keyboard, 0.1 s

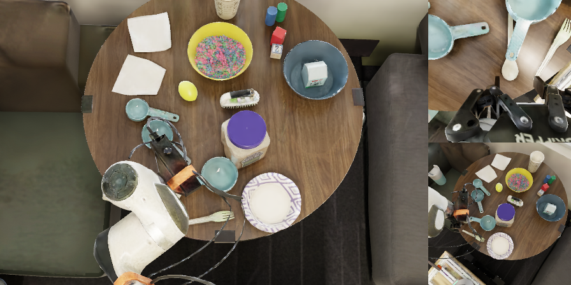R -116 1150 218, 13 99 10, 59 0 -81, 63. Camera 1219, 0 95 30, 100 0 0

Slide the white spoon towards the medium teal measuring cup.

-
